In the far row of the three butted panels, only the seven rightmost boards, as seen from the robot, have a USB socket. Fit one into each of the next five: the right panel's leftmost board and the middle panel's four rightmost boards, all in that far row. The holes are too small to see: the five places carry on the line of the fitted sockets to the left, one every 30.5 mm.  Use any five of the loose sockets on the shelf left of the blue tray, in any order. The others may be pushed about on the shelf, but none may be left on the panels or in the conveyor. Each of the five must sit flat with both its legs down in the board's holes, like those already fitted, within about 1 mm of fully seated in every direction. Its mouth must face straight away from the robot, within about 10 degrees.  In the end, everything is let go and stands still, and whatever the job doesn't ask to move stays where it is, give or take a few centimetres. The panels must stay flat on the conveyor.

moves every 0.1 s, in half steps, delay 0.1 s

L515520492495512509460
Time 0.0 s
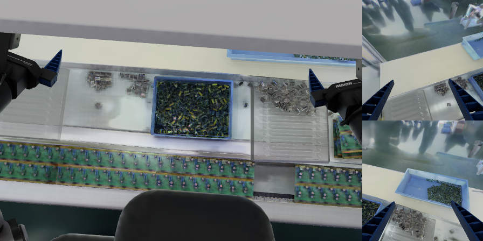C579 R580724322484559579598500521101e581711210 L426724335528559576594501465101e414716229

L530540483490526517460
L536550480486530522460e446474502
L532550483486530522460e436468507
L530552479484530522461
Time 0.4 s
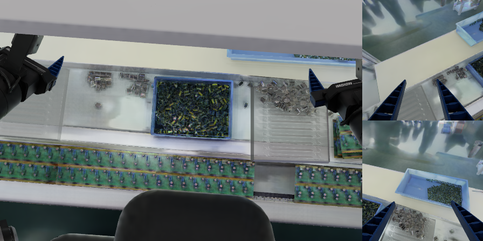C579 R580724322484559579598500521101e581711210 L432731332532567567586509449048e408713230

L530548481484530522478
L531544487486530522493e457466531
L529544489488530521500e453460535
L523546488486530522500
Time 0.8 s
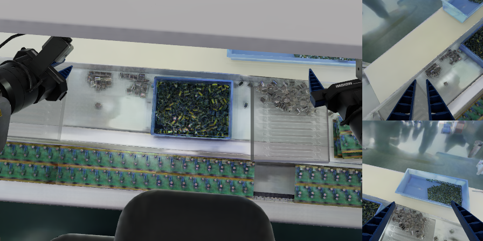C579 R580724322484559579598500521101e581711210 L438741328534579552570515431018e400707235

L525544487486530520500
L523540492486530522500e481464552
L523540492486530522500e480458556
L517540494488530521500
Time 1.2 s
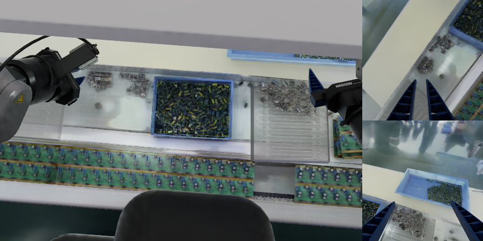C579 R580724322484559579598500521101e581711210 L443751326531588536551517415018e397701245

L519540494488530521500
L518538496486530522500e510470559
L520536498486530522500e513464563
L510536501488530523500
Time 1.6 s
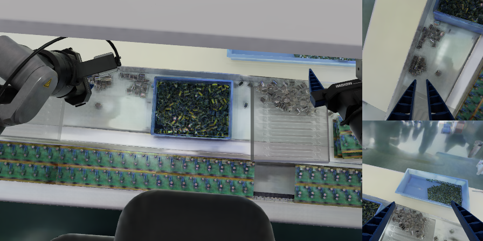C579 R580724322484559579598500521101e581711210 L447759325523595521528514405018e399696256

L512536499488530521500
L514536501486530520500
L512532503488528519500e538470556
L506518503493516513500e516466541
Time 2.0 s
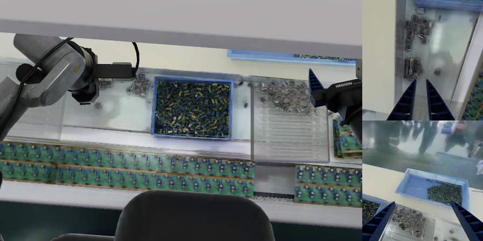C579 R580724322484559579598500521101e581711210 L450767324511599508505507400018e406693266

L498514504493516513500
L500518504493518513500
L508518501493516511500
L502512502495510509500e521476528
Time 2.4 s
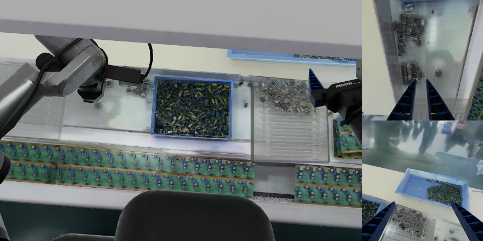C579 R580724322484559579598500521101e581711210 L450771325503600502492502400018e411689273

L500510502498504504500e506472521
L492510505
L496512500
L500512500
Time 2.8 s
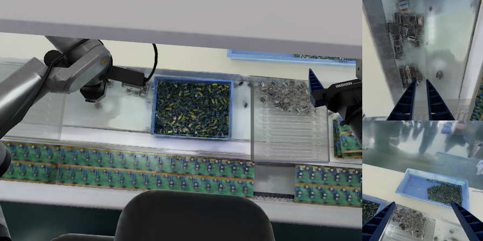C579 R580724322484559579598500521101e581711210 L451773325500600500489500401018e414686276

L500512500e503486510
L498508498e501484510
L492500503
hold
